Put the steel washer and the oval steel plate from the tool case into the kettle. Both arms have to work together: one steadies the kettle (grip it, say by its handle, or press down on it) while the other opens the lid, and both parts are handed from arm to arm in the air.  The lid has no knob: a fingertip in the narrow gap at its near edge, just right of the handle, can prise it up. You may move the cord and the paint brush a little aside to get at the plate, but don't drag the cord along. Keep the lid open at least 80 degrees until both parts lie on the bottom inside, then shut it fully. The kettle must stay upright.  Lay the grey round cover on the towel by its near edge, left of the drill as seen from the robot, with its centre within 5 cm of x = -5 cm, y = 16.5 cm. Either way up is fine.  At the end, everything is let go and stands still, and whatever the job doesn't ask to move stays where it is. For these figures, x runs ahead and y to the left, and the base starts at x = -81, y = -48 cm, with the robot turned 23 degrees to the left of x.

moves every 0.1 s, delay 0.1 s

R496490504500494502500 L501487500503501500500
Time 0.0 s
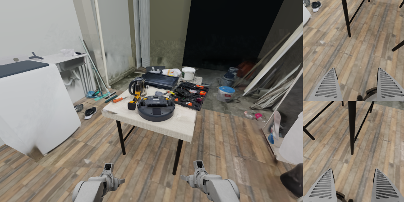C533 R566714352501586551600500498119e556610233 L442716348495587549600502505119e438609228 E500533

R493481509499488503500 L502473500506503499500
R491470515499482504490 L503460498509504498494
R490464518499479505490 L503453497511505498494
R493460520499477505488 L503448497512505498492
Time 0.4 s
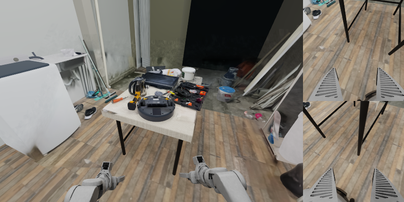C533 R560705356483586548598508520108e568610238 L443701348499581558600500500113e435607219 E500533

R493458521498476504493 L503446497512505498500
R494456522499475504489 L503445497512506498493
R495457522499476504493 L504445496512506499500
R496457521500477503490 L502448497511505499494
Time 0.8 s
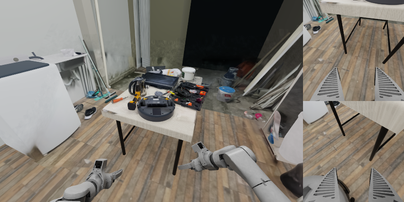C533 R553689361461585535584517552094e588605252 L444679348506570571600499493103e431601205 E500533

R494455520500478502494 L502450497511505498500
R492454516500480499490 L499453498510504498494
R490453514501482497493 L498455498509504498500
R488453510502483496490 L497456499508504498495
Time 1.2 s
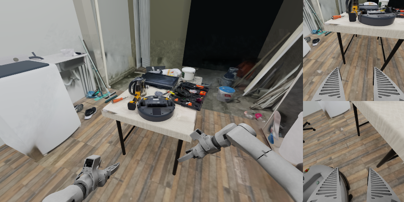C533 R548673364452585520565519574081e600596268 L444660347511559580599498488095e428595195 E500533

R488453508502484496494 L496457500508504498500
R486453507501484496490 L496458500508504498494
R486453507501484495493 L496458500508504498500
R486452509502483495490e512462538 L497457500508503498494
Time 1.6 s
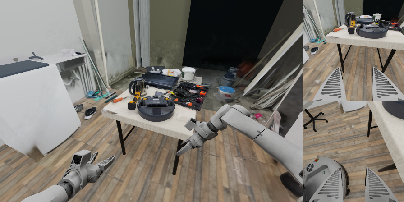C533 R541657364453588508546517587067e604586281 L441643347517550585598497482087e427589189 E500533

R485451509502483496494e511459538 L497457500508503498500
R487447512503484496490 L496457499508503498495
R485448511503484497493 L496457499508504498500
R483451509502483497490 L496457500508504498495
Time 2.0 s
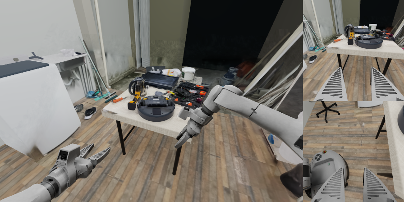C533 R535640364457590497525515596054e606572294 L439626347521541589597497478080e426586185 E500533

R481452507502483496494e498447536 L496457501508503498500
R482448510503483497490 L497458500508503498494
R483444515504483497493 L497460500508503499500
R482447512503483497490e488433530 L497466500507503499500
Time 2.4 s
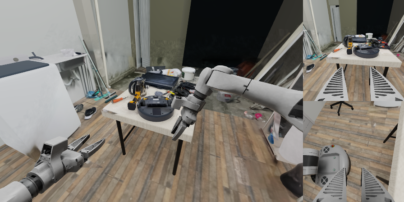C533 R528626362464592486502516599041e603553306 L437610347526531592596498474072e426584183 E500533

R481447512503484497493 L498471500505502499500
R483453513504487498493 L499482501503501499500
R484460510503488498500 L501493500
R491477505502493499500e489467507
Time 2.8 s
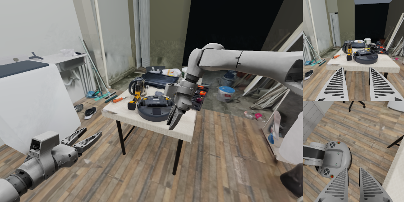C533 R523612363471593480484516597031e598534313 L436603347528526593596499472072e426583182 E500533

R495485507503497500500
R499496503
hold
hold
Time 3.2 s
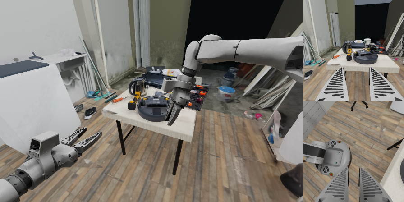C533 R521608365471594482482513597031e596528315 L436603347528526592596498472072e426583183 E500533

hold
B504503498
B508506495
B512509493
B515512492
B516514492
B517514492
B517514492
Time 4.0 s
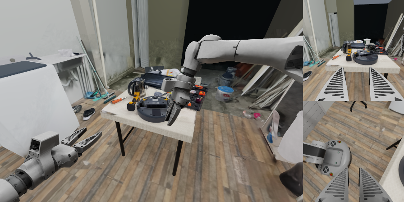C532 R522608369471594482484513598031e596528317 L436603353530526592595498470072e423583188 E500533

B517514492
B517514491
B517514491
B517515491
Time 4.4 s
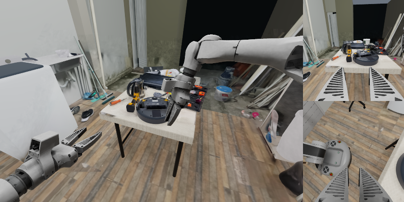C533 R520606369471594482483513598031e595525317 L435600352529526592595498470072e423581187 E500533

B518515491
B518515492
B518514492
B518514491
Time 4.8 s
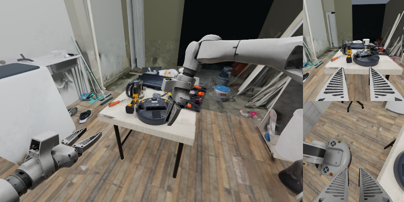C532 R523605367471594482483513598031e598525316 L438600350529526592596498471072e426581185 E500533

B517514491
B517514491
B517514491
B517515492
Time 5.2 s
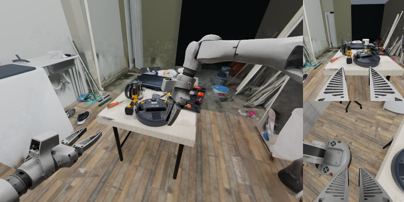C532 R519612366471594482483513598031e593531314 L434606349529526592595498470072e422587184 E500533

B517515492
B517515492
B517515491
B517514491
